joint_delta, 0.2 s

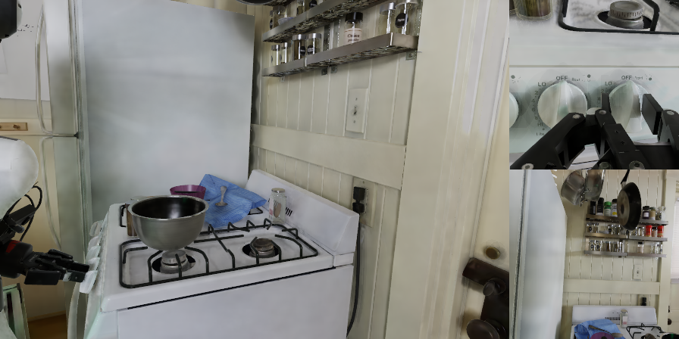R joints 71 14 18 -172 -68 108 1, 198 93 -14, 85 -41 -33, -40 -91 8, 35. Camera 74 -656 361, 63 75 -18, 77 -64 4

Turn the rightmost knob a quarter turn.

R494511495498493518524465
